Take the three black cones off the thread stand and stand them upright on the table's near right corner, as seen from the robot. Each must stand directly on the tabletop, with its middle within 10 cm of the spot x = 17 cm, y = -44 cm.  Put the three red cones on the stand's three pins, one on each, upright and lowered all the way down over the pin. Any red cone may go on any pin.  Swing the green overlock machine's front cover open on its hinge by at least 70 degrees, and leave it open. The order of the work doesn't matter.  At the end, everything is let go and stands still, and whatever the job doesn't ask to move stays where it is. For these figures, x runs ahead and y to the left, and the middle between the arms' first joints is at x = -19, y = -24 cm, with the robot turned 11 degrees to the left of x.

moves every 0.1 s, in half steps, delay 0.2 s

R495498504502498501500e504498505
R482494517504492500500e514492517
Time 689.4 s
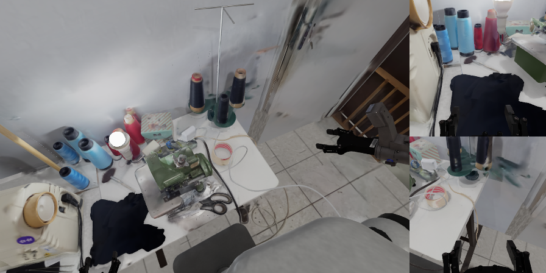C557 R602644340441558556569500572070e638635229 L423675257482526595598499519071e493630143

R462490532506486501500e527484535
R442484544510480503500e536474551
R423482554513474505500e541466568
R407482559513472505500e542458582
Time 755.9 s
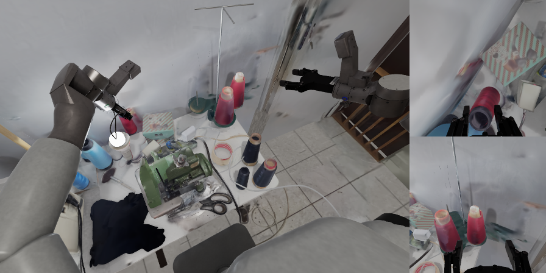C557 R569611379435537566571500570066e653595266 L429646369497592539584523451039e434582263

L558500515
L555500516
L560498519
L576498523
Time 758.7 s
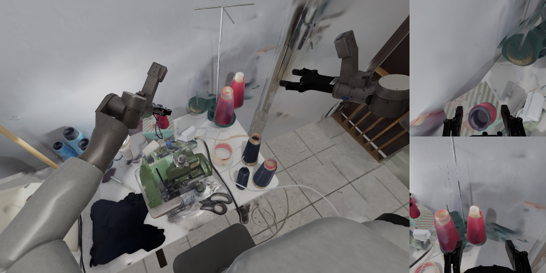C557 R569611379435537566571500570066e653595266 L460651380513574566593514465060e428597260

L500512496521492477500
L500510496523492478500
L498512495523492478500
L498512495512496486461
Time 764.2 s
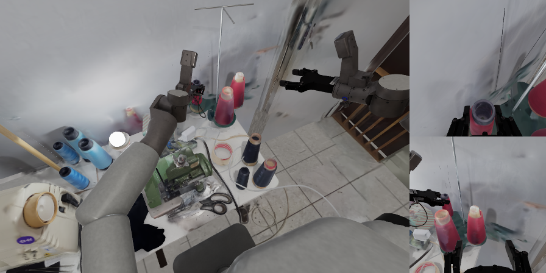C557 R569611379435537566571500570067e653595266 L495648407523550583597500474037e454604275

L504516500
L504516500
L504514500
L505514498
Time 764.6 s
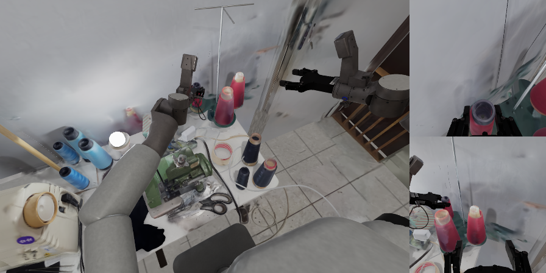C557 R569611379435537566571500570067e653595266 L495650407523550583597499474037e455606275

L505510498
L504506500
L504502500
L504502500
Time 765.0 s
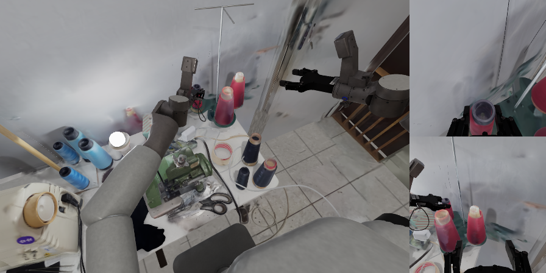C557 R569611379435537566571500570067e653595266 L495652407523550583597499474037e455607275

L504502500
L504502500
hold
hold
hold
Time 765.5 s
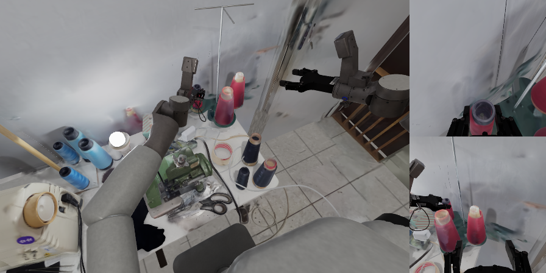C557 R569611379435537566571500570067e653595266 L495653407523550583596499474037e455607275

L500500500500500500516
L500500500500500500516
L500500500500500500512
hold
hold
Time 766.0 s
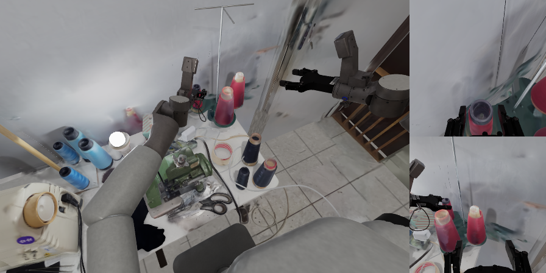C557 R569611379435537566571500570067e653595266 L495653407523550583596500474051e455607275

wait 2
L490478467500500500507
L482456436500500500507
L476440423501502498510
L482440420501502498507
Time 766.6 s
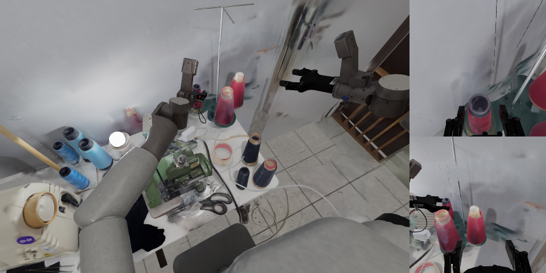C557 R569611379435537566571500570067e653595266 L494651403522551583597500474056e450606273

L479442421500500500510
L481440422500502500507
L489460453
L496482486
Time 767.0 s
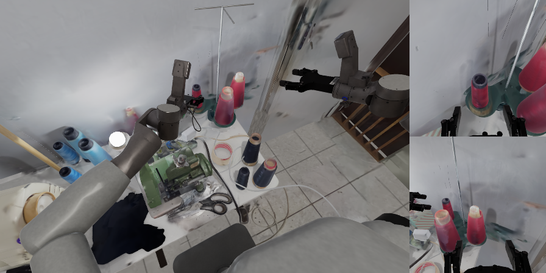C557 R569611379435537566571500570067e653595266 L490640386523551583597499474068e433602264

hold
hold
hold
hold
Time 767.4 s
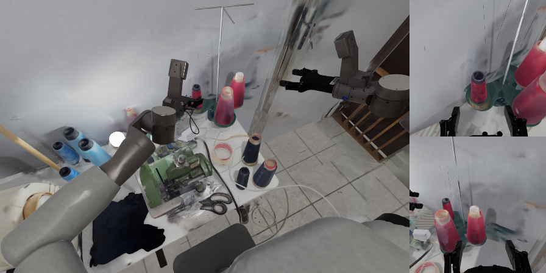C557 R569611379435537566571500570067e653595266 L489637383523550583596500473070e429600261

hold
hold
hold
hold
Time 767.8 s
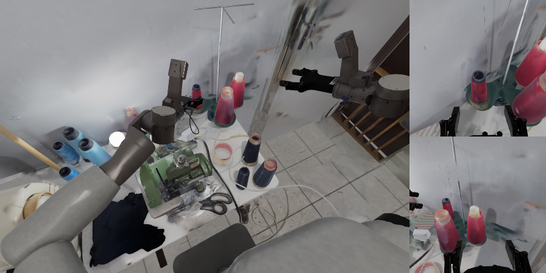C557 R569611379435537566571500570067e653595266 L489637383523550583596500473070e429600261

hold
hold
hold
hold
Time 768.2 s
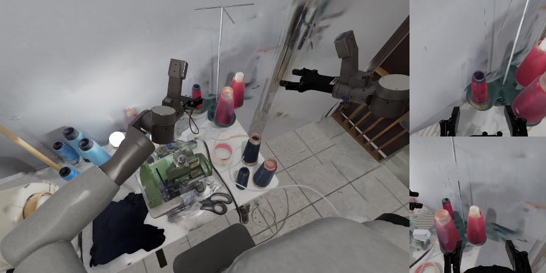C557 R569611379435537566571500570067e653595266 L489636383523550583596499473070e429600261

hold
hold
hold
hold
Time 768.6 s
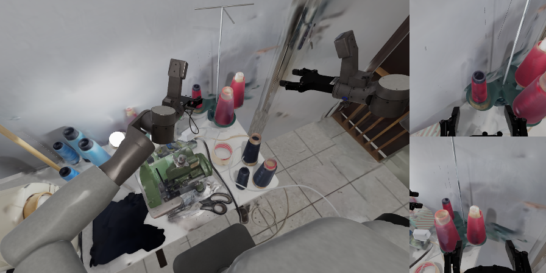C557 R569611379435537566571500570067e653595266 L489636383523550583596499473070e429600261

done
